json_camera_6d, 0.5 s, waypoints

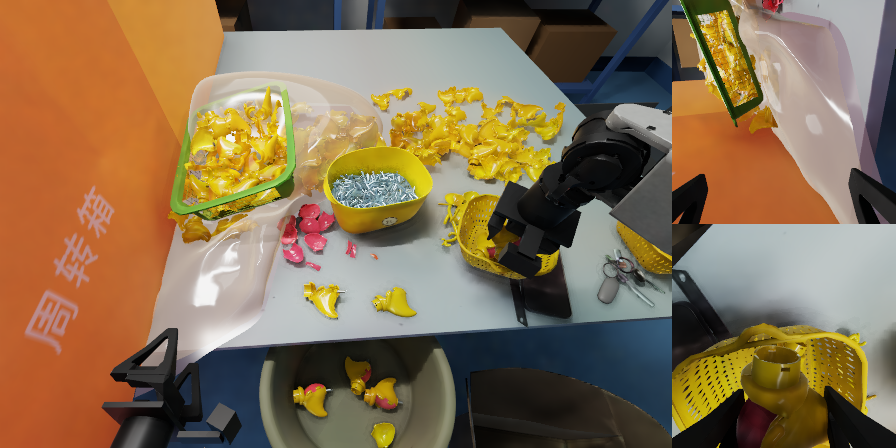R 285 28 495, 0 52 86, -83 -48 29, 48. L -222 187 425, 0 -59 81, 0 81 59, 89. Camera 537, 1 -58 -82
{"right": {"position": [0.285, 0.028, 0.495], "rotation": [-0.557, 0.711, -0.428, -0.830, -0.477, 0.288], "gripper": 0.048}, "left": {"position": [-0.222, 0.187, 0.425], "rotation": [1.000, 0.003, 0.003, -0.004, 0.808, 0.590], "gripper": 0.089}}

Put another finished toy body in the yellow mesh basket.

{"right": {"position": [0.347, -0.007, 0.533], "rotation": [-0.503, 0.757, -0.418, -0.862, -0.398, 0.315], "gripper": 0.037}, "left": {"position": [-0.222, 0.187, 0.425], "rotation": [1.000, 0.002, 0.004, -0.004, 0.807, 0.591], "gripper": 0.090}}
